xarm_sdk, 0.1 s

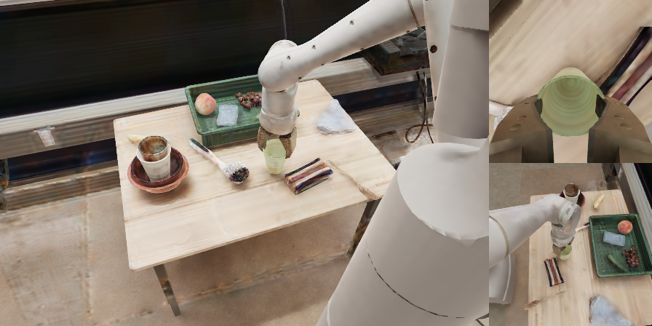R 509 -42 92, -1 0 -100, -69 -73 1, 86. Camera -108 255 754, 65 -22 -72, -31 -95 0
arm.set_servo_cartesian([508.9, -42.0, 92.2, 179.4, 0.4, -43.3])
arm.set_gripper_position(441)

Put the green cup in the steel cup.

arm.set_servo_cartesian([516.4, -17.5, 135.8, 179.9, 0.1, -43.5])
arm.set_gripper_position(376)
